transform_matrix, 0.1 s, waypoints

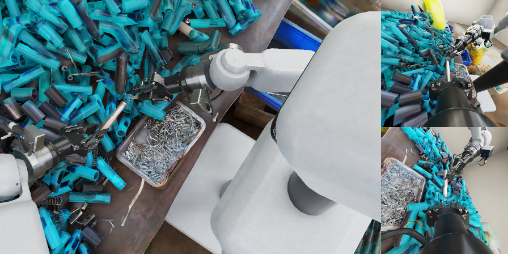R 427 -35 167, 69 53 -49, 57 1 82, 23. L 435 78 171, -18 -70 -69, -98 5 20, 21. Camera 141 104 1095, 11 -16 -98, -84 -55 0
right matrix: -0.438 0.571 0.694 0.427 0.847 0.006 0.531 -0.035 0.299 0.821 -0.486 0.167; gripper: 0.023
left matrix: 0.109 -0.978 -0.179 0.435 -0.713 0.048 -0.700 0.078 0.693 0.204 -0.692 0.171; gripper: 0.021

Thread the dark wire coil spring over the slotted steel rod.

right matrix: -0.432 0.575 0.695 0.427 0.840 -0.024 0.542 -0.034 0.329 0.818 -0.473 0.165; gripper: 0.016
left matrix: 0.107 -0.978 -0.180 0.435 -0.712 0.051 -0.701 0.078 0.694 0.204 -0.690 0.171; gripper: 0.000
